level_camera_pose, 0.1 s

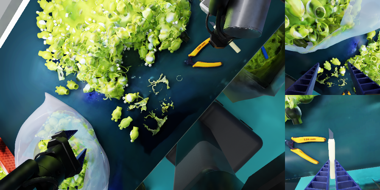R 132 698 128, 0 100 -1, 74 1 67, 12. L -326 611 -203, -4 99 16, -34 -17 92, 68. Camera 763, -19 98 -8, 98 19 0
R533675282500600499574501567012 L418653199496599516466483592068

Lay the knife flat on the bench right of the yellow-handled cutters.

R544677296500600501575499566003 L431659199498599512439489579058
